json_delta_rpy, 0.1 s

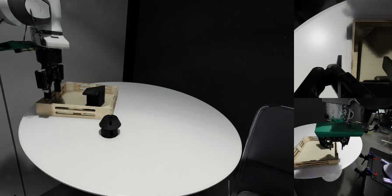R 484 178 90, 0 1 -100, 81 58 0, 69. Camera 194 -374 319, 82 44 -36, 51 -85 12

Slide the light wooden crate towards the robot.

{"arm": {"position": {"x": 0.1, "y": -0.1, "z": 21.8}, "grip": 1.00}}
